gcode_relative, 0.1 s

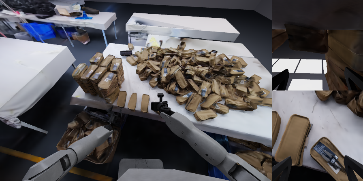R 565 -124 178, 72 4 -69, 5 -100 0, 83. L 577 247 58, 97 -22 -4, 22 97 -1, 88. Base. Camera 161 59 907, 60 0 -80, 1 -100 0

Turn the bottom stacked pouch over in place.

T1 G91 G1 X0.0 Y0.0 Z0.0 A0.0 B0.0 C0.0 S84.1
T2 G91 G1 X-19.2 Y-10.6 Z3.3 A-0.1 B1.7 C-1.6 S89.9
